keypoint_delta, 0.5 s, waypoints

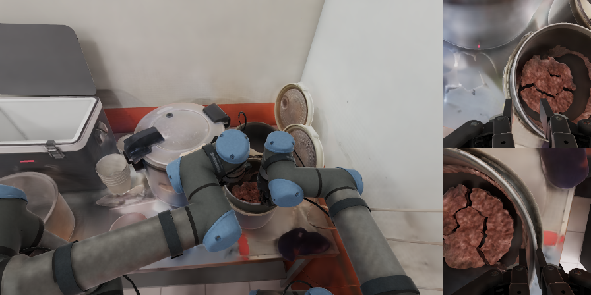R 159 746 427, -1 100 0, 22 0 -98, 11. L 40 654 452, 3 94 35, 88 -19 43, 30. Camera 999, 1 73 68, 100 -1 0

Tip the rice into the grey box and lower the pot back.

R500498499503501491499501512 L497565512503497509495499505
